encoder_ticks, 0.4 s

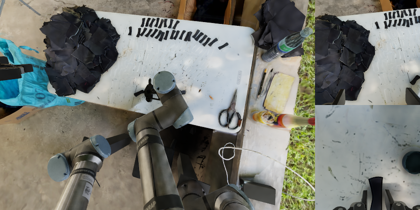R joints -45 -110 -116 -46 92 -60, 447 -37 13, -5 0 -100, 97 24 -4, 29. L joints -45 -53 -110 -85 71 42, 372 370 427, 49 3 -87, 0 -100 -3, 87. Camera 358 -104 724, 6 16 -99, 30 -94 -13
1534,799,725,1524,3090,1371,29,1542,1450,797,1082,2854,2527,87

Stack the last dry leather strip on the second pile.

1534,813,732,1502,3090,1371,10,1542,1450,797,1082,2854,2527,87
